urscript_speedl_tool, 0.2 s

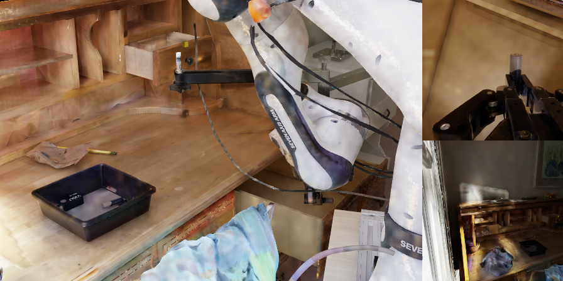R 248 618 1065, 29 87 40, -19 46 -87, 14. Camera 715, 0 40 91, 100 0 0

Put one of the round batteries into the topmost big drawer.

speedl(in_tool([-0.039, 0.021, 0.065, -0.12, -0.08, -0.17]), a=5)
rq_move(255)
